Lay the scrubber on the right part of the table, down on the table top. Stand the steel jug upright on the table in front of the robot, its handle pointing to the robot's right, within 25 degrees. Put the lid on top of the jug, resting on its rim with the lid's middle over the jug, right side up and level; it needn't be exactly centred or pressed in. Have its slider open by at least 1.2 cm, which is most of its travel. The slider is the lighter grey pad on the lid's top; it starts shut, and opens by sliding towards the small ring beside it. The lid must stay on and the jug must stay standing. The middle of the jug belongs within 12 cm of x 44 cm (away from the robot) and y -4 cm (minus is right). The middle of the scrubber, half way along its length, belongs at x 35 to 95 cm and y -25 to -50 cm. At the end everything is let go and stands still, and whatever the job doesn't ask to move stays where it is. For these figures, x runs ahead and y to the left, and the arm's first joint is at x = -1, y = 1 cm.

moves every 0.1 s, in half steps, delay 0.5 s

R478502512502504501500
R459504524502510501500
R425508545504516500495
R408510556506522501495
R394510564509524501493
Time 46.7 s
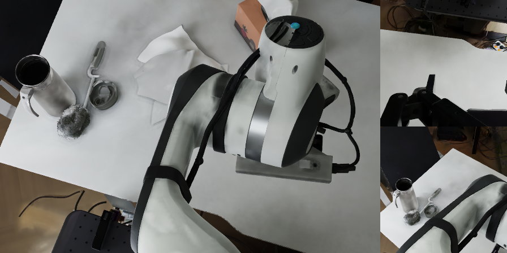C573 R539698290509595470403515517085e484607204

R395512562509524501500
R394512564507524500494
R394512564506524501500
R395512566506524501494
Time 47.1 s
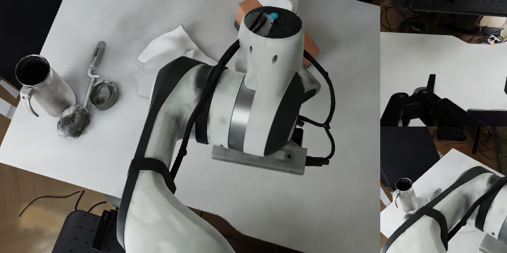C573 R531699294507596471404514524084e484606205

R395512566509524501500
R393512565508524498493
R392510564508524498500
R393510565507524500494
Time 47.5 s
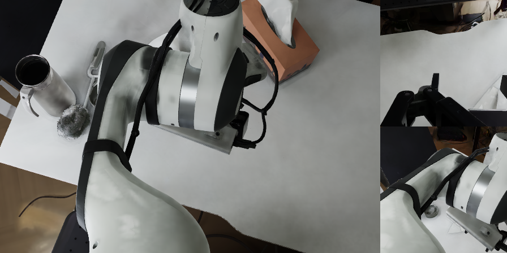C573 R508701307502597476410512541076e483606209

R395512566507524500500
R396512565507524500494
R393512565508524498500
R396514565507524497494
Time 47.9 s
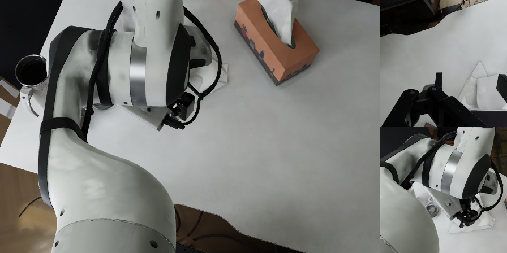C573 R483704322498598483420509559067e483606218

R398516566506524494500
R397520568505522496494
R398520569507522497500
R398524566507520497495
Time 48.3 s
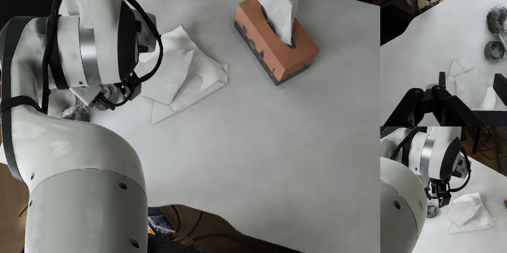C573 R460707335496599489432505573060e482607229

R399526564506520494500
R399534564506518494500
R402538566505518496500
R416548559502514497500
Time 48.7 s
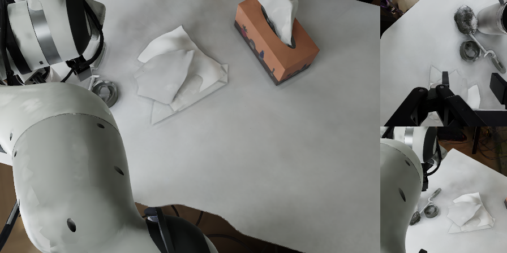C573 R441710347497600493444504583054e482610242

R425554552502508497500
R449546537
R466536524
R490512513
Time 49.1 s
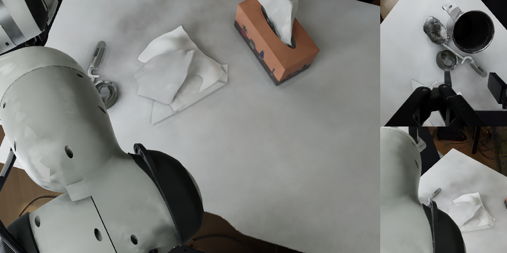C573 R416717361499600499458501591049e476621261

R499500506
hold
hold
hold
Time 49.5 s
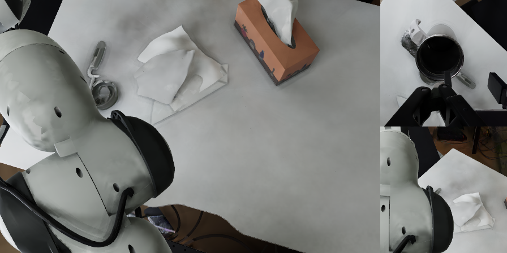C573 R402729370500600499463500593049e469633274

hold
R501522494
R500544488
R497570489
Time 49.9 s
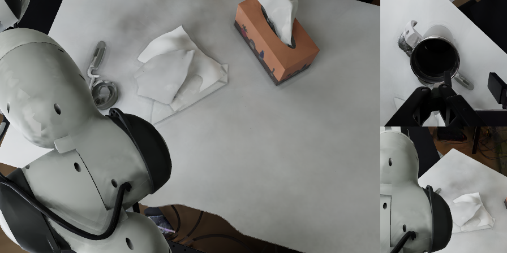C573 R401729371500600500463500593049e468634275

R497578493
R500566500
R501550503
R498520503500500500460
R497504501500500500460
R496496502502500501460
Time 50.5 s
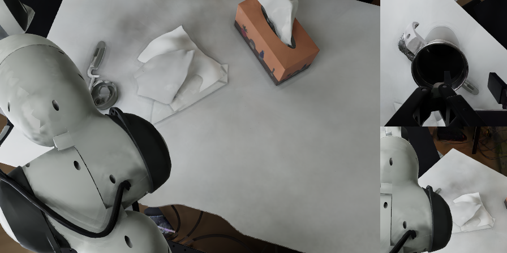C573 R401739369500600499463501593049e468635276

R500498500500502500464
R500500500500500500474
R500502500500500500484
R500500500500500500493
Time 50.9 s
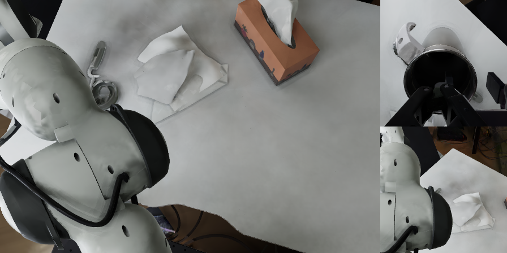C573 R402748368500600499463501593046e467638278

R499500502500500500495
R499500502500500500495
R502476501500500500495
R503452499
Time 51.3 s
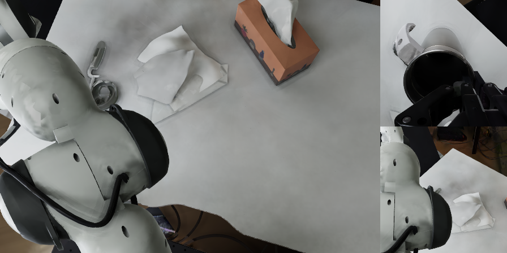C573 R401748369500600500463501593007e467638278

R518412490500494500495
R532390482499486502495
R563394471497478501495
R582410464497472501495
R600438454499466502495
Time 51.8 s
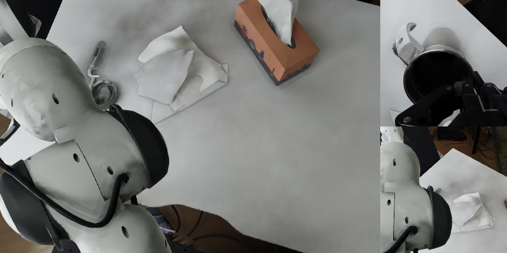C573 R402746369500600500463500593006e468637277

R604450450499460502495
R613468448500458500495
R611478451501458503495
R612488449501458503495
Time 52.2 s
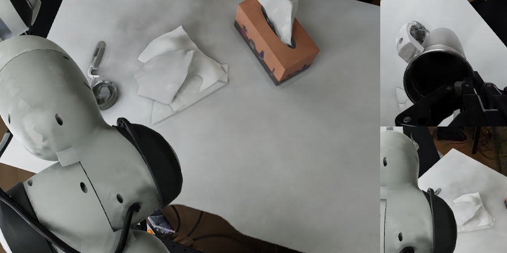C573 R410725366501600500452500588006e473626268

R613494448499458502495
R612498449500458500495
R612500452502458501495
R615500452502458501495
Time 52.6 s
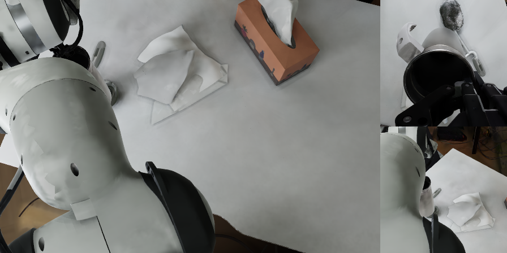C573 R433716356501600499428501570006e480615252

R614500449501458503495
R612500449501458503495
R612502452502458501495
R612506452502458501495
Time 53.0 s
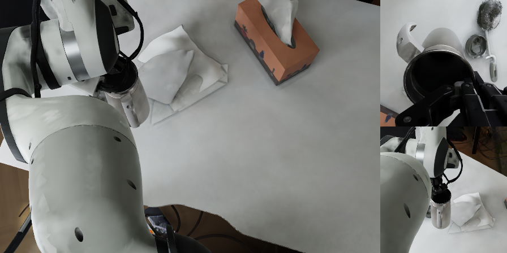C573 R457716346501600499410501543006e483608237

R611512454500458500495
R611522454500458500495
R610530456502460501495
R602550458502464501495
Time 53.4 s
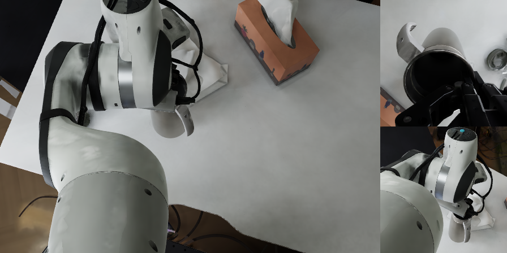C573 R482716336500600499401501513006e484606225

R595566460500466500495
R561588477501476498495
R536598492503486499495
R512578500501492498495
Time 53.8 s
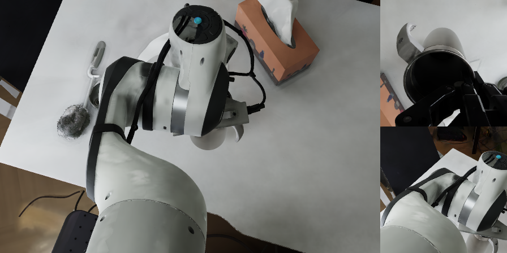C573 R506720326500600499402500482006e486606220

R503554502
R503526507
R501520503
R502510501502500501535
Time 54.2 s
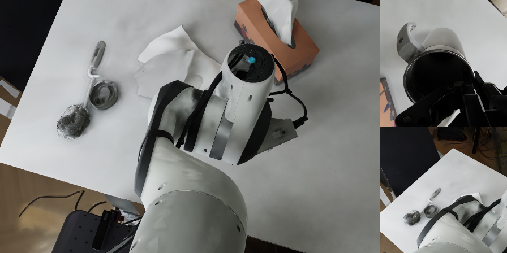C573 R522736319500600499407500462006e490606224

R500500500500500500535
R500500500500500500532
R498500499500500500523
R498500499500500500514
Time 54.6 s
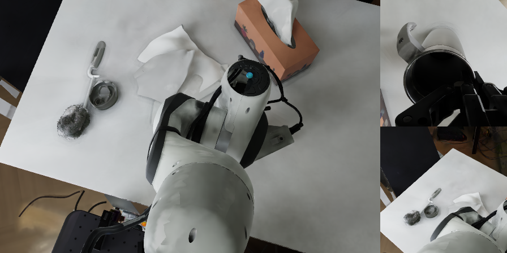C573 R523747319500600499408500460006e493607233

R498500499500500500505
hold
hold
hold
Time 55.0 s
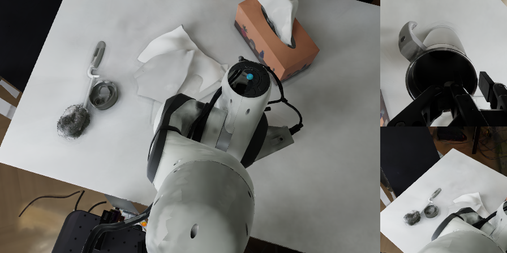C573 R524748319500600500408500460027e493607233

hold
R500476500
R499454502
R482418503497504501500
R466404505497510501500
R428420514500518500506
R401444519500524500506
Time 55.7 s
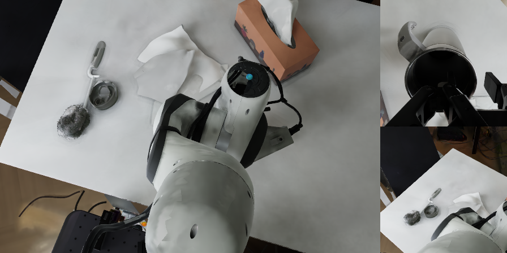C573 R523747319500600500408500460041e493607232

R382486523497528501510
R384502527497530501506
R387514526500530500510
R386514528500528500505
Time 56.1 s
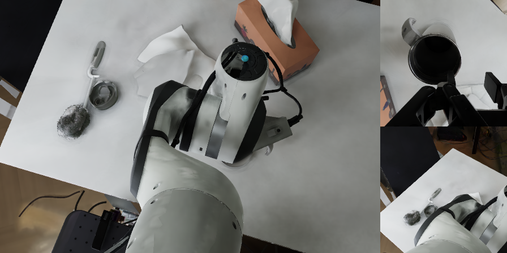C573 R520733320500600500407500463041e489606223

R384516527500528500509
R385516530499530502505
R385522530500530500511
R385524530500528500506
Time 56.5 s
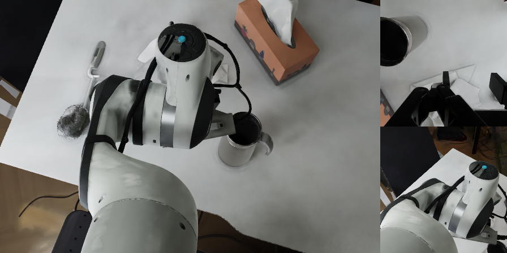C573 R497727324500600499401500483053e485606219

R388530529500528500510
R389536530500528500500
R392546529500526500508
R393550528501524498505
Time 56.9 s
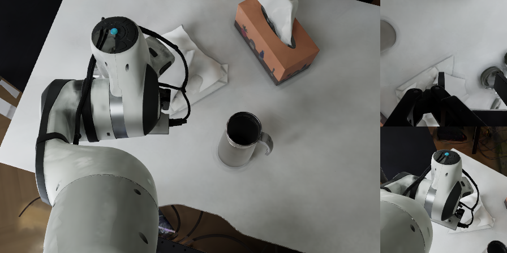C573 R470730330500600499400500508064e483607227

R403562527501522498507
R408570527500522500500
R421588524500518500505
R431598523501514498500
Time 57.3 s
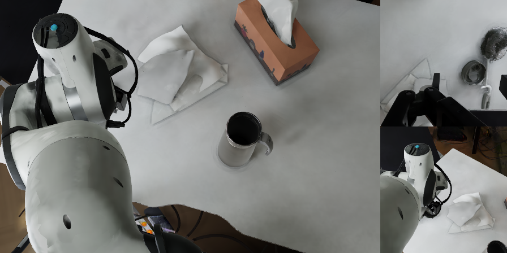C573 R446737335500600499404500529075e481610240

R454602516501508498500
R470600514
R490574513
R492554509
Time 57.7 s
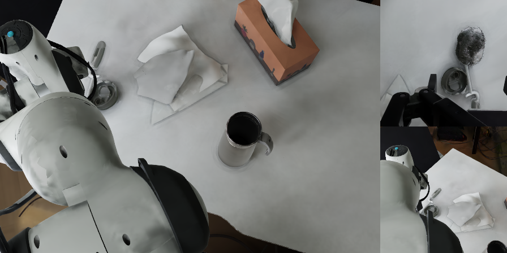C573 R425750339500600499410500544083e478618257

R494520506
R498506503
R502500504
hold
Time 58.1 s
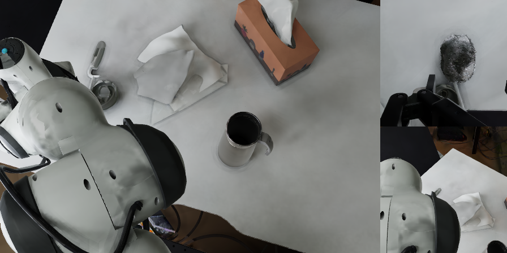C573 R416769341500600499413500549085e473628270

hold
hold
R508520498500494500500
R514540497500488500500
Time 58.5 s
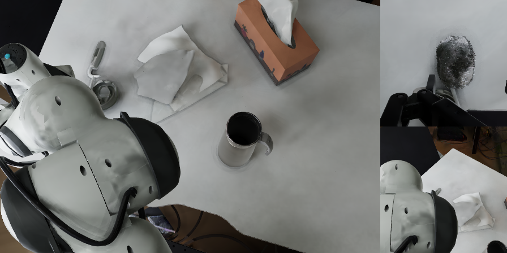C573 R414775342500600500413500549085e471633274

R515566498500488500500
R513578501500490500500
R505570503
R498560503
R495546504
R498542503
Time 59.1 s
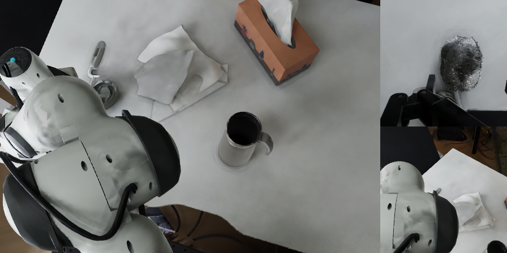C573 R417781341501600499410501544085e470635276

R500524504502500501460
R500508504502500501460
R499496502500500500460
R500498500500500500460
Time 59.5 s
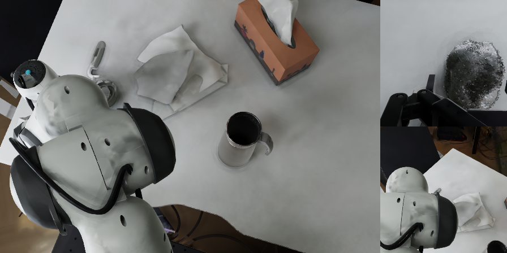C573 R418794341501600499409501541085e469643282

R500500500500500500460
R500500500500500500460
R500500500500500500460
R500474500500500500460
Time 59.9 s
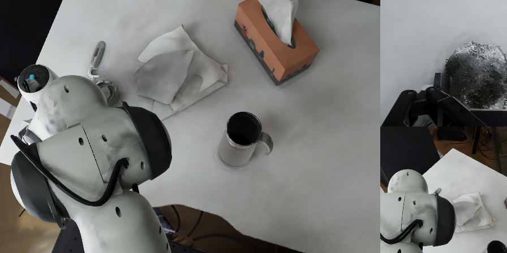C573 R418799341500600500409500541067e467647284

R501450498
R509406496
R514386492
R529374487
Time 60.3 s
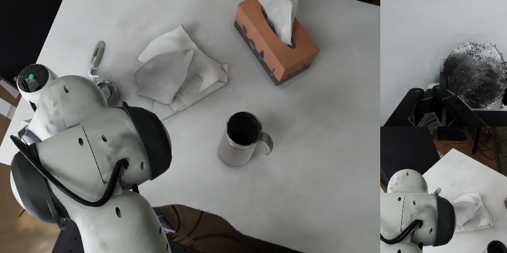C573 R418799341500600500409501541060e467646283

R537378483497502501490
R553384476
R561390474
R576400469
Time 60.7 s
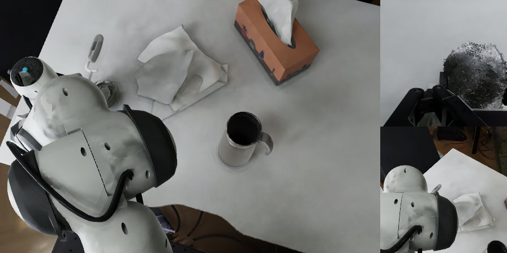C573 R419786341500600500409500541060e470638278

R584408467499502502490
R595422465
R600430461499502502490
R605444460
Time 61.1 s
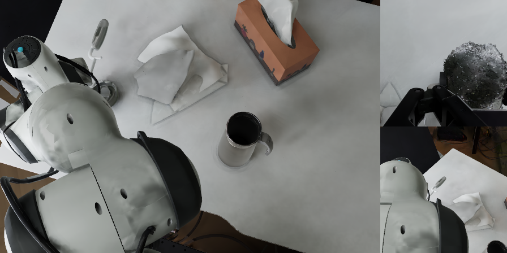C573 R426763339501600500409501542060e477623265

R610450460500502500490
R613462459
R613466459499502502490
R615474459
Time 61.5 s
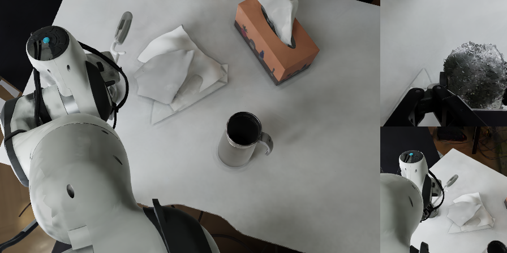C573 R444744334501600500410501543060e481611244

R619480461501502503490
R618488458502504501490
R618490458
R619494461
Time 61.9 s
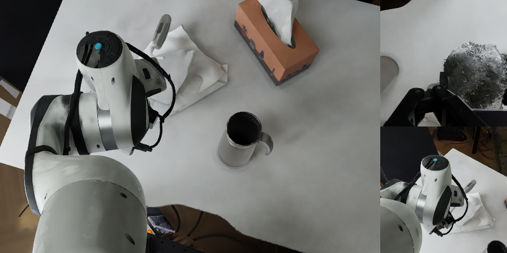C573 R471733325501600500411501545060e481606223

R620496462500502500490
R619502461
R620504459500502500490
R619508461
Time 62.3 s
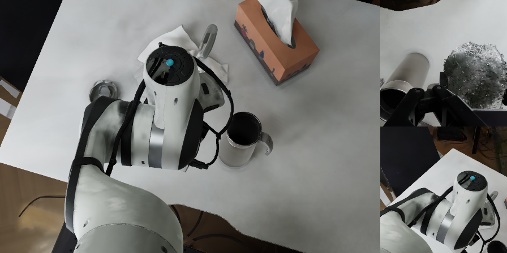C573 R493729317500600500412500548060e482606214

R622514463500502500490
R620520466
R620524466500502500490
R617532467
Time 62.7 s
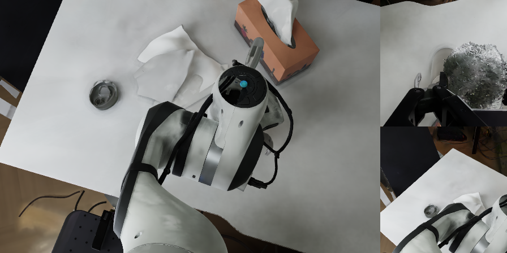C573 R522729308500600500413500550060e484606211

R617536467
R614548468500502500490
R611554470
R601570474
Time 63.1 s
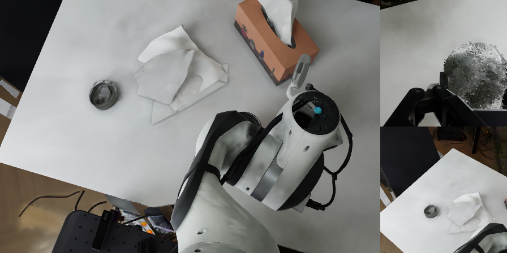C573 R544732300500600500414500551060e488605214

R595580477500502500490
R580596481
R568606486
R547616492
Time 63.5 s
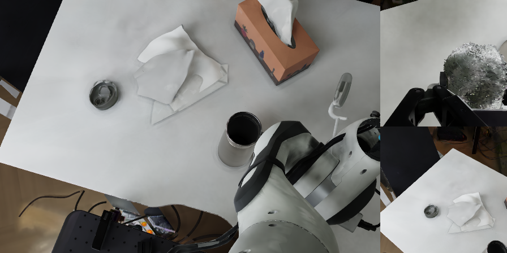C573 R569739292500600499415501553060e498606224

R535622496
R517620503
R508618505
R503588507
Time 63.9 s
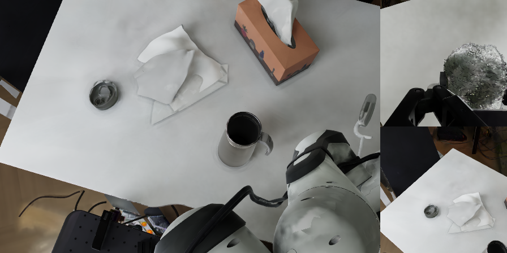C573 R589759285500600498416501554060e516615241

R504564505
R504536505
R502528504
R503516502502502501526
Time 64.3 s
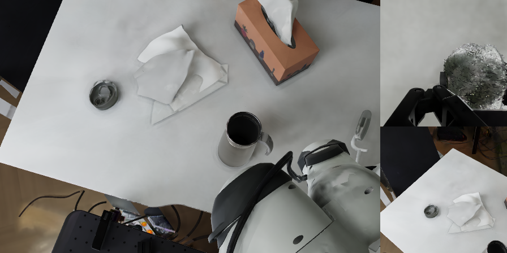C573 R595782283500600498416501554060e530627253

R502504504502502501526
R502500504502500501526
R498500503500498500518
R499500502500500500509
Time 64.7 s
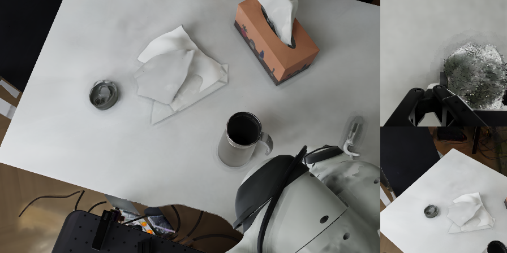C573 R595797283500600499416501554060e538637258

hold
hold
hold
hold
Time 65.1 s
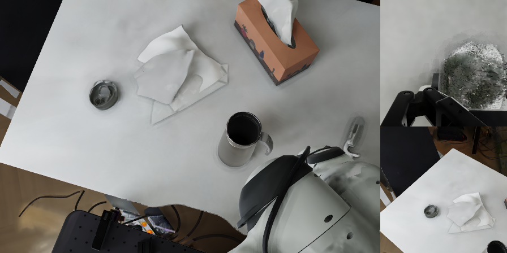C573 R595799283500600499416500555076e539639258

R499474502
R499448502
R491404504500498500500
R483384504500496500500
R469374509498494499500
R459376512497490501500
R445384520496486500500
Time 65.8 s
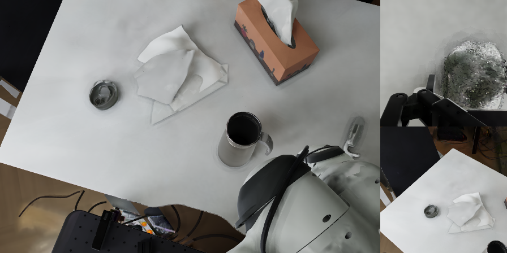C573 R596796284500600499416500555085e537636257

R439390523497486498500
R425402529498482496500
R415412534499480497500
R406426541498478496500
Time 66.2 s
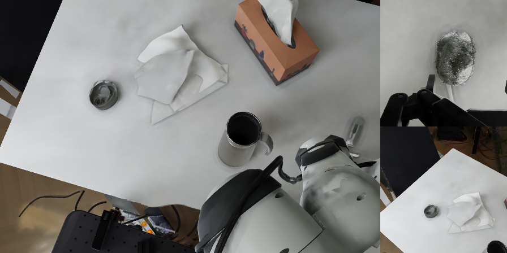C573 R592772286501600500414500551085e524622249

R403434543498474496500
R395448548498474496500
R393454547498474496500
R390466547498472496500
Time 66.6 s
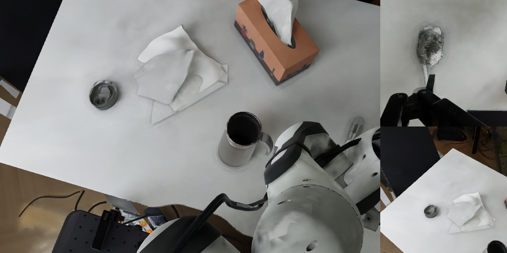C573 R578750293502600499408502539085e507610236

R388472551499472494500
R388480551499472494500
R387484552499470494500
R389490553500470496500
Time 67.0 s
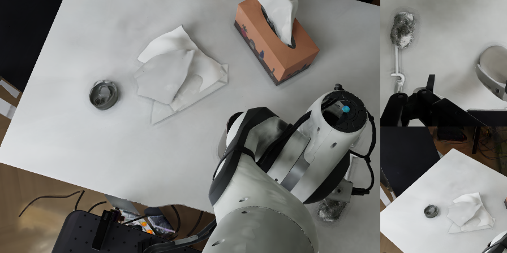C573 R556737303504600499402504520085e496606224

R391494554500472496500
R388500555500472496500
R387504557500472496500
R389508558500472496500
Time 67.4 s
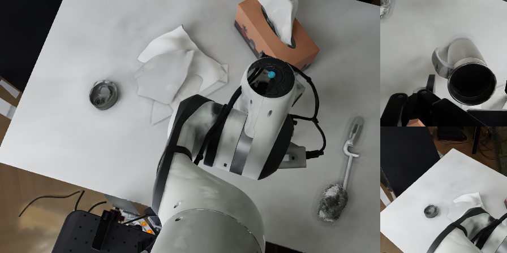C573 R535732313507600500400507500085e490606220

R391510557500470496500
R392516560502470497500
R392520560503472495500
R393526558503472495495
